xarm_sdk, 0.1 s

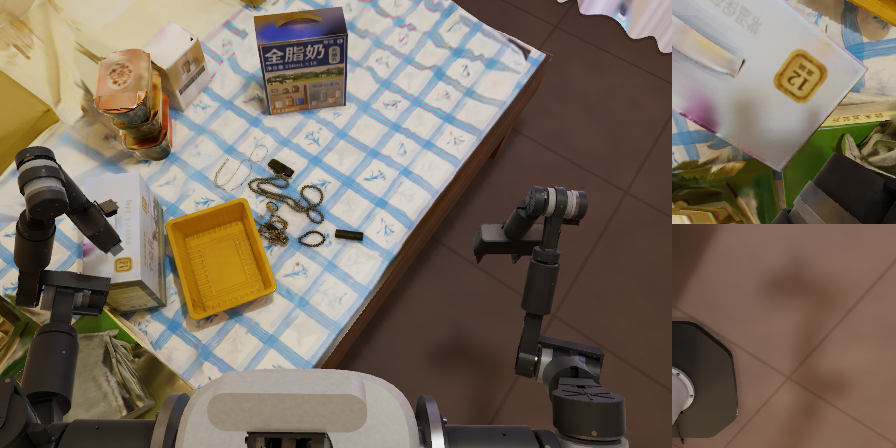R 476 -431 98, -2 1 -100, 2 -100 -1, 80. L 419 425 324, 0 1 -100, -70 -71 -1, 80. Camera -31 -48 1345, 43 1 -90, 1 -100 0
right.set_servo_cartesian([475.6, -431.4, 97.9, -179.5, 1.2, 1.2])
right.set_gripper_position(850)
left.set_servo_cartesian([419.3, 425.5, 324.4, -179.6, 0.1, -44.4])
left.set_gripper_position(850)

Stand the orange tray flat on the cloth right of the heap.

right.set_servo_cartesian([478.4, -426.7, 97.8, -179.5, 1.2, 1.2])
